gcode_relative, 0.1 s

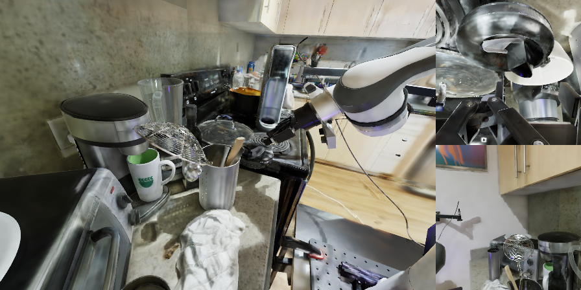R 344 -309 176, 71 1 -71, 1 100 3, 65. Camera 316 246 450, 31 -80 -51, -92 -39 5

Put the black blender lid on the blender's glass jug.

G91 G1 X0.0 Y-0.9 Z-2.8 A0.0 B-0.2 C0.0 S65.8
